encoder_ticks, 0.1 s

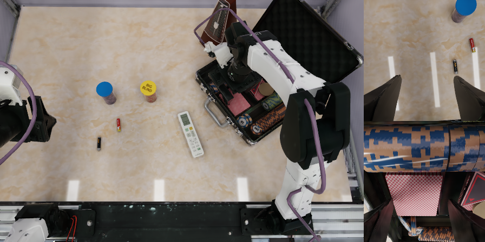R joints 15 121 93 -58 -1 -19, 378 -211 41, 8 5 -100, 54 -84 0, 74. L joints 1 50 56 -49 5 5, 242 302 216, 73 -6 -68, -9 -100 0, 69. Camera 45 -30 779, 31 -1 -95, -1 -100 1
2214,3422,3108,1390,2033,1832,74,2061,2615,2682,1488,2104,2100,69

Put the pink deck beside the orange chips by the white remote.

2219,3437,3099,1397,2034,1837,74,2061,2615,2682,1488,2104,2100,70
